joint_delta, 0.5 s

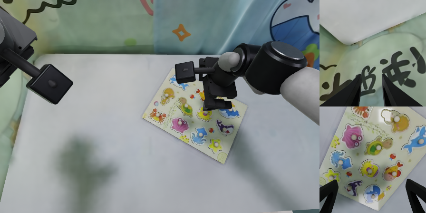R joints -56 54 -59 -99 -1 31 -70, 474 -210 142, -1 15 -99, 100 -2 -1, 89. L joints -116 40 -105 -98 6 17 -69, 446 185 314, 21 37 -91, -87 49 0, 27. Camera 251 -48 607, 37 -7 -93, -5 -100 6

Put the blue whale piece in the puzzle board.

R491498487475500526513501 L500500500500500500500501
